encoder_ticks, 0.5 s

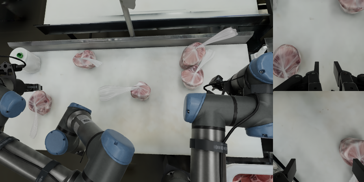R joints -75 -82 -101 -87 90 -149, 452 -323 294, -1 -1 -100, 28 96 -1, 87. L joints -7 -43 -128 -93 79 58, 205 483 270, 21 8 -97, 40 -92 1, 26. Camera 230 -133 1004, 16 20 -97, 36 -92 -13
1194,1117,895,1054,3070,351,87,1973,1563,597,985,2945,2713,26

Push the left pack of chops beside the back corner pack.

1189,1132,893,1042,3071,345,88,2132,1458,500,1132,3041,2724,27
